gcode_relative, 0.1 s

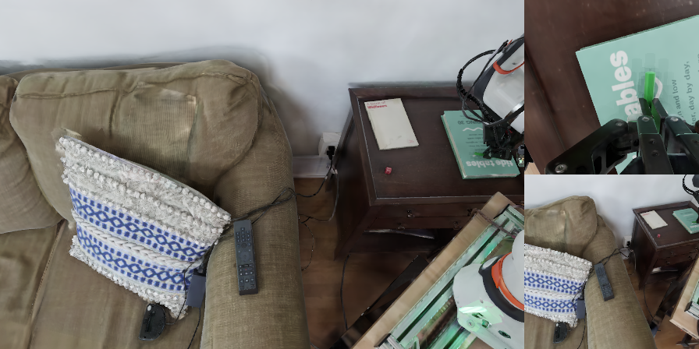R 204 -391 55, 0 0 -100, 60 -80 0, 7. Camera 209 473 965, 36 -31 -88, -65 -76 0

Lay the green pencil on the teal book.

G91 G1 X0.0 Y0.0 Z0.0 A0.0 B0.0 C0.0 S0.0
